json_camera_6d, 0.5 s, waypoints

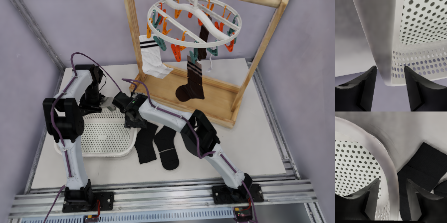R -149 69 937, -15 18 97, 99 4 14, 45. L -398 -4 965, -24 65 72, 2 75 -67, 46. Camera 888, -2 -52 -85
{"right": {"position": [-0.149, 0.069, 0.937], "rotation": [0.010, -0.983, 0.184, 0.989, 0.037, 0.143], "gripper": 0.045}, "left": {"position": [-0.398, -0.004, 0.965], "rotation": [0.971, 0.146, 0.190, 0.018, 0.746, -0.666], "gripper": 0.046}}

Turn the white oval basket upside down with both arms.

{"right": {"position": [-0.149, 0.065, 0.937], "rotation": [0.035, -0.982, 0.183, 0.988, 0.061, 0.143], "gripper": 0.046}, "left": {"position": [-0.398, 0.003, 0.974], "rotation": [0.975, 0.142, 0.171, 0.014, 0.730, -0.683], "gripper": 0.045}}
